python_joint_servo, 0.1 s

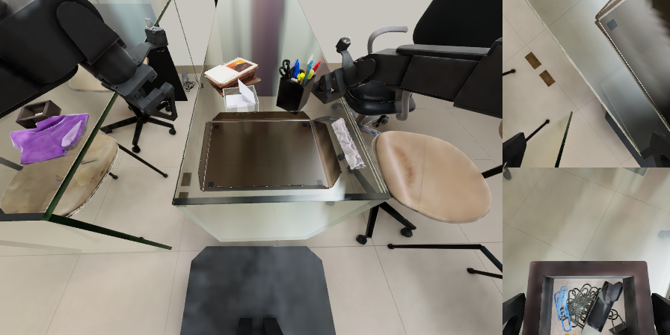R joints -78 38 100 -61 -89 4 30, 761 -245 27, 57 31 -76, 46 -89 -1, 97. L joints 69 -56 -65 114 78 20 -88, 527 233 143, 20 -14 -97, -58 -82 0, 99. Torso joints 140. Base. Camera 222 24 396, 50 0 -86, 0 -100 0
right.servo_j([-1.365, 0.662, 1.738, -1.068, -1.558, 0.061, 0.532])
right.gripper.move(0.097)
left.servo_j([1.204, -0.973, -1.141, 1.996, 1.365, 0.344, -1.530])
left.gripper.move(0.099)
torso.move(0.140)
base.move(0.000, 0.000, 0.000)

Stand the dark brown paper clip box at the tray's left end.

right.servo_j([-1.365, 0.662, 1.742, -1.068, -1.555, 0.062, 0.531])
right.gripper.move(0.057)
